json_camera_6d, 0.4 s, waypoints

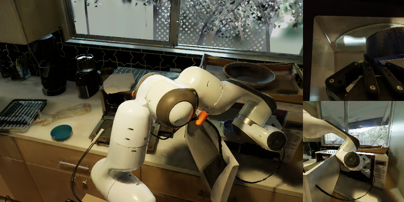R 464 130 1077, 12 -1 99, -98 -18 11, 6. Camera 862, 0 -83 -56
{"arm": {"position": [0.464, 0.130, 1.077], "rotation": [-0.180, 0.983, 0.034, -0.976, -0.183, 0.114], "gripper": 0.006}}

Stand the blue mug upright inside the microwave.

{"arm": {"position": [0.473, 0.130, 1.076], "rotation": [-0.193, 0.981, 0.031, -0.973, -0.195, 0.124], "gripper": 0.000}}
